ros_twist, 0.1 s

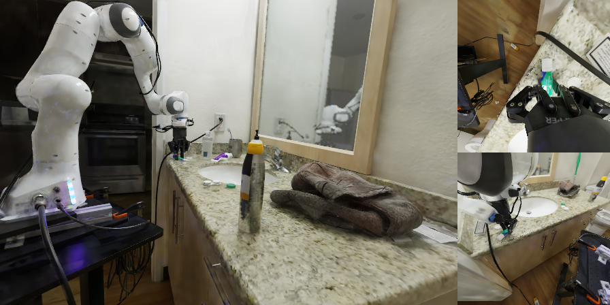R 568 88 13, 0 0 -100, 100 -1 0, 34. Camera -241 -822 242, 80 58 -15, 59 -80 5

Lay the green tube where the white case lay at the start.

twist: {linear: {x: 0.010, y: 0.002, z: -0.003}, angular: {x: 0.00, y: 0.00, z: 0.00}}
gripper: {position: 0.058}
